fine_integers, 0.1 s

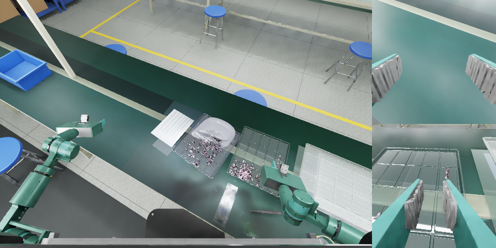R 359 -425 56, 78 -29 -56, -37 -93 -3, 24. L 563 454 105, 76 -2 -65, -1 -100 2, 80. Base. Camera 61 -2 842, 56 0 -83, 0 -100 0
35858,-42451,5587,25935,-5134,13914,2369,56306,45450,10498,28342,60,13017,8000,0,0,0

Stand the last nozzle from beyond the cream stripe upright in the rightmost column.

36838,-41444,5710,28094,-4851,10570,1943,56325,45425,10497,28355,61,13003,8000,0,0,1
